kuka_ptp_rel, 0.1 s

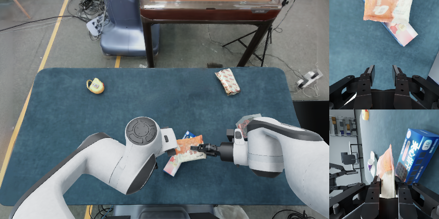R joints -20 8 2 -154 75 113 -115, 374 -169 114, 18 88 -43, -9 -42 -90, 16. L joints -9 -10 -26 -150 -7 141 2, 353 10 161, 0 0 -100, -97 -23 0, 32. Camera 240 -35 874, 39 -2 -92, -3 -100 0

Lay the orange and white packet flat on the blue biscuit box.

R: PTP_REL {A1 0.41, A2 0.07, A3 0.29, A4 -0.03, A5 0.45, A6 0.09, A7 0.04}
R: GRIP(0.1)
L: PTP_REL {A1 0.13, A2 -0.60, A3 0.31, A4 -0.51, A5 -0.29, A6 -0.04, A7 0.57}
L: GRIP(31.8)
